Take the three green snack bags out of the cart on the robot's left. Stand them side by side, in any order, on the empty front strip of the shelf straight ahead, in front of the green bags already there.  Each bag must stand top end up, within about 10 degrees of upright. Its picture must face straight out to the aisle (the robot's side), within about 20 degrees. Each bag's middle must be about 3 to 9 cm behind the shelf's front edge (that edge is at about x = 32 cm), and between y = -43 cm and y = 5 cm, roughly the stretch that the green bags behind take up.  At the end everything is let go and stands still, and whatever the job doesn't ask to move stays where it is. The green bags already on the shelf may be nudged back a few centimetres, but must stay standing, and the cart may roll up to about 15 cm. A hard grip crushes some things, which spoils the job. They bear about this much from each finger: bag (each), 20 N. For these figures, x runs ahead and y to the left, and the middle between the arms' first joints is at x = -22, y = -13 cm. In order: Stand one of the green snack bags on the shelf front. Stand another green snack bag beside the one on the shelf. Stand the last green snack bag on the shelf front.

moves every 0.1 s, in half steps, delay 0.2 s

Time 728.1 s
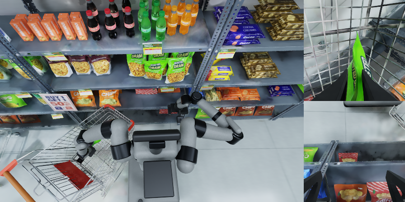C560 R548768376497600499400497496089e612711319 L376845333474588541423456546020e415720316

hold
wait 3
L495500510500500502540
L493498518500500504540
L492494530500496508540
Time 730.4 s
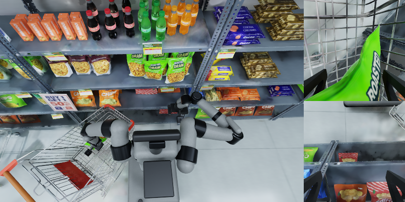C560 R548768376497600499400497496089e612711319 L383847344455585527429448546079e419717325

L478482529508496504500
L479484525508496504500
L479484525508496504500
L479484525508496504500
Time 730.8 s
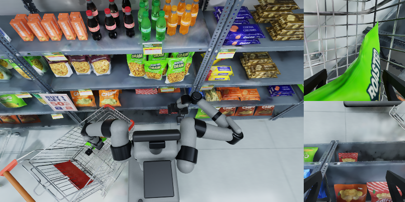C560 R548768376497600499400497496089e612711319 L384846345455585527429448546079e419717326

L481486523508496504500
L485488519506498504500
L490494507
L496498498
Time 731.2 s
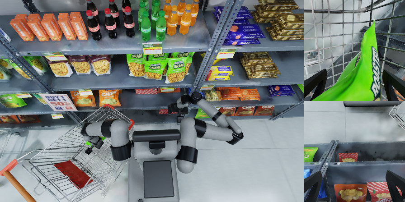C560 R548768376497600499400497496089e612711319 L382845349453583530429445543079e419717326

L500502492
L500502492
L502502492
L502504492
L500502494
L500502492
L500502494
L500502494
L500502494
L500502496
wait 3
L502498498500500498495
L502496500500500498495
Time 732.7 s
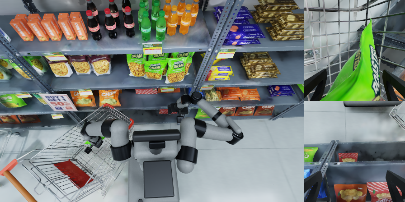C560 R548768376497600499400497496089e612711319 L381844349453583530429444543079e419716326

L498494500500500500492
L494490502500500500492
L496490502500500500492
L496492500500500502492
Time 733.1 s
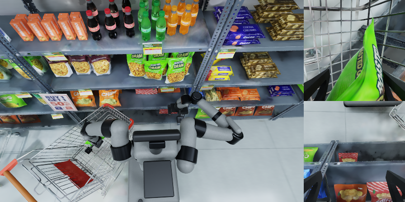C560 R548768376497600499400497496089e612711319 L382844349454583530428445543068e419716326

L496496500500500502492
L496498500500500500492
L494498500500500500492
L496498500500500500492
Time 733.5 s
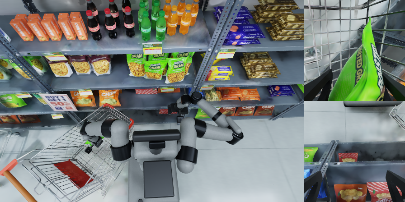C560 R548768376497600499400497496089e612711319 L382843349453583530429445543062e419715326

L496498498500500502492
L496498500500500500495
L498498500500500500506
hold
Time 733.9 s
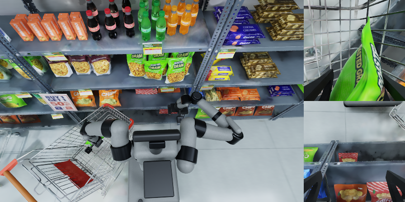C560 R548768376497600499400497496089e612711319 L382843349453583530429444543060e419715326

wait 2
L504498494
L511496491500504500500
L513494485
L519494483500506500500
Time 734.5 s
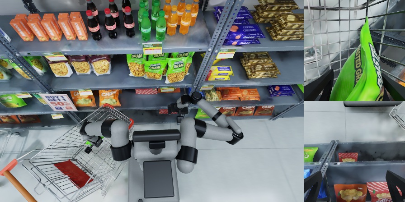C560 R548768376497600499400497496089e612711319 L382842348453583530429444543059e418714326

L523490485500506498500
L525488487500508498506
L520480493e481476485
L518474493e479470481
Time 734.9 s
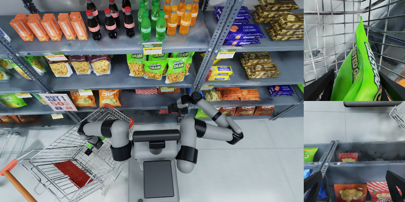C560 R548768376497600499400497496089e612711319 L385840344454583531430445546057e416710324

L506464494502498502506
L498456498
L496470506
L498488508502502502506
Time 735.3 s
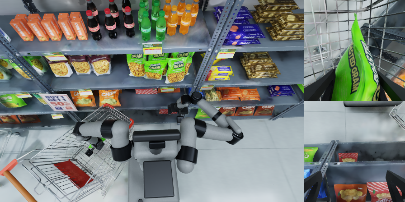C560 R548768376497600499400497496089e612711319 L388834342455584531430445546054e413705322

L502500502
hold
L502500504
L504500504
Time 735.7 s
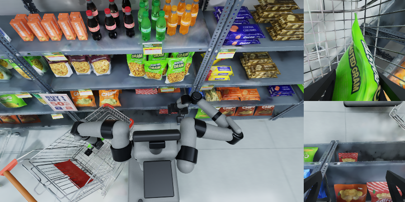C560 R548768376497600499400497496089e612711319 L388833343455583532431444546053e413702322

hold
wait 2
L522476507495488490500
L543450512491474482500
L551432525491466478500
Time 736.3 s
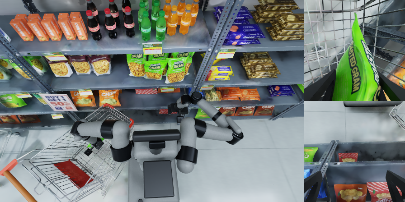C560 R548768376497600499400497496089e612711319 L390831342455584529429446546053e412699321

L541428528491466480500
L543430528491468478500e487442475
L545430528491468478500e489450473
L543430522491466478500
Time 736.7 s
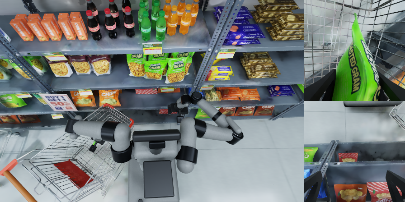C560 R548768376497600499400497496089e612711319 L400818346464592513413462532053e411688319

L541430520491466480500
L544428530493468478500
L546426538493468478500
L544426536491466478500
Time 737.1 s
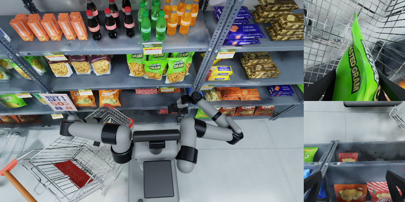C560 R548768376497600499400497496089e612711319 L409805350476597498404477513053e410679316

L544424538491468478500
L542422540493468478500
L538422542493466480500
L538420544493466480500
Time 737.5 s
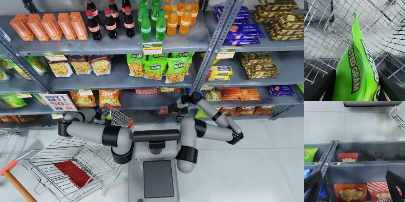C560 R548768376497600499400497496089e612711319 L419790356495599487401493491053e411674315

L540418546493468480500
L543416550493470480500
L547414557493470480500e504490506
L547412559493470478500e504492508
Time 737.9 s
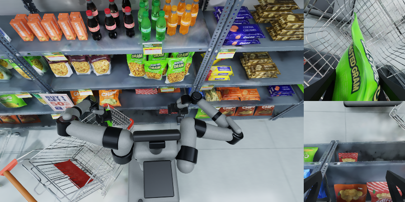C560 R548768376497600499400497496089e612711319 L426774363512597480406505467053e412669315

L545414554491468476500
L537416552491470478500
L545412560493472478500
L547414563493472476500
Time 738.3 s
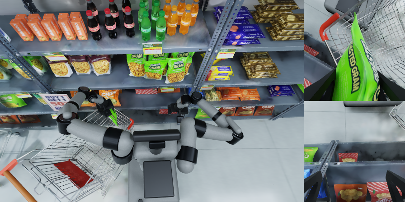C560 R548768376497600499400497496089e612711319 L435756374532592479418516445053e414667318

L543418562491472476500
L541424562491470476500
L541426562491472476500
L539428564491472474500
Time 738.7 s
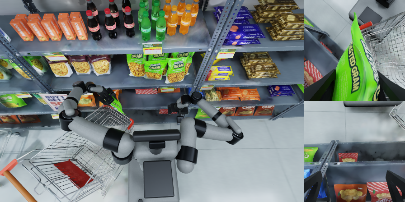C560 R548768376497600499400497496089e612711319 L443740385551584480434523428053e416666320

L539432564491472472500e495510510
L535446556491472472500e494514508
L532456546490474469506
L522464543489472471500
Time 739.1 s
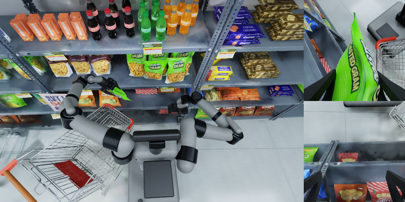C560 R548768376497600499400497496089e612711319 L451726398569572487454529416053e416666323

L524464545490472469500
L524464543492472470500
L524470541492472470500
L522476537490472469500
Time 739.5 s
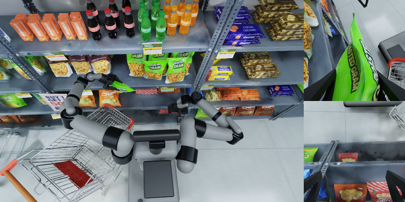C560 R548768376497600499400497496089e612711319 L454721405582556496477527406052e416668323

L518478533490472469506
L515482529489472471500
L511486527487470471500
L507490524487470471506
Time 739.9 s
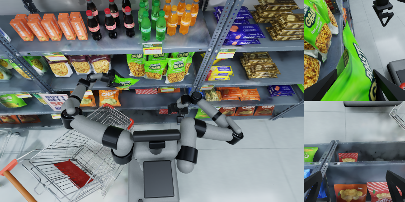C560 R548768376497600499400497496089e612711319 L459717411592539508499522402049e415670323

L507494522487472473500
L503496520485470473500
L505492520485470473506
L501494518485470473500
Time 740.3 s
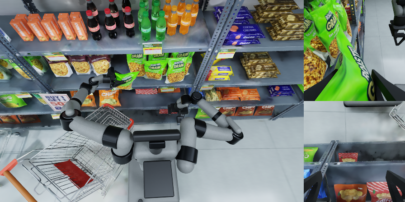C560 R548768376497600499400497496089e612711319 L462716415595523523521510403047e413671321

L501496518485470473500
L505502522491482484500
L509504524496494494500
L511502527
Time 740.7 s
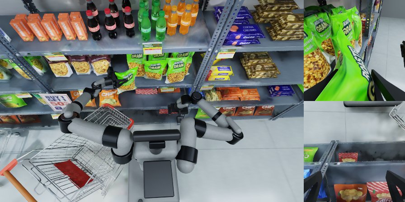C560 R548768376497600499400497496089e612711319 L463716417592511536537497407046e413672320

L515494527
L511494523
L507496520e498512506
L505496518
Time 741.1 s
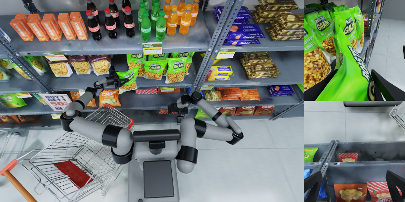C560 R548768376497600499400497496089e612711319 L465718420593511536537496407046e413673322

L505498512
L505500512
L507498514
L505496514
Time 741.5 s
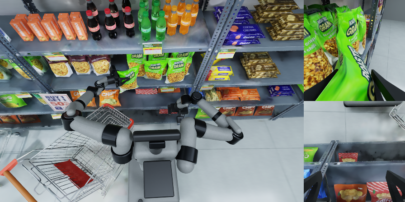C560 R548768376497600499400497496089e612711319 L466718422592511537537496407046e413675324

L501494512
L499494510
L500494508
L500492508
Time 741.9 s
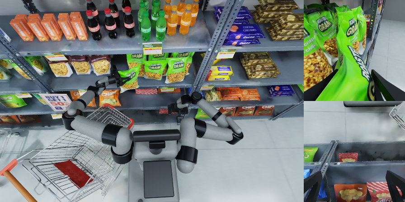C560 R548768376497600499400497496089e612711319 L467718423593511536537496407046e414675324

L500494506
L500498504
hold
hold
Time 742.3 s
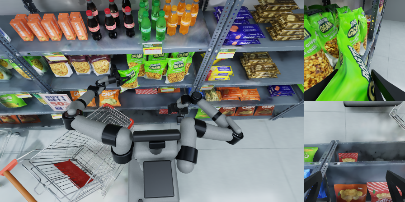C560 R548768376497600499400497496089e612711319 L467717424592510537538496408046e414676325

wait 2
L499500512508504498500
L501500524514508495500
L507502526516512491500
L511508523516514491500
L511514529514514493500
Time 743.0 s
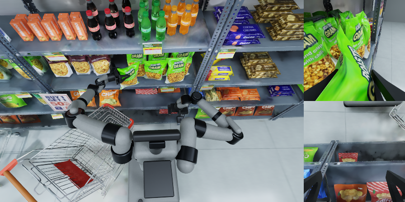C560 R548768376497600499400497496089e612711319 L466716429593504535535503406046e415681330

L508518532510512495500
L511516529510510495500
L513514519508508496500
L511514515504506498500
